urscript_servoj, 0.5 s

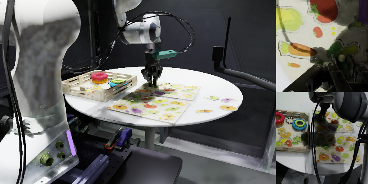R joints -3 52 2 -83 -8 132 -57, 712 -27 19, -4 -7 -100, -89 46 0, 27. Camera -346 -408 371, 86 38 -33, 40 -92 0
servoj([-0.0567, 0.9162, 0.0391, -1.4483, -0.1464, 2.3088, -1.0026])
rq_move(178)

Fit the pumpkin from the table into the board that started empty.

servoj([-0.0539, 0.9052, 0.0355, -1.4600, -0.1507, 2.3087, -0.9970])
rq_move(179)
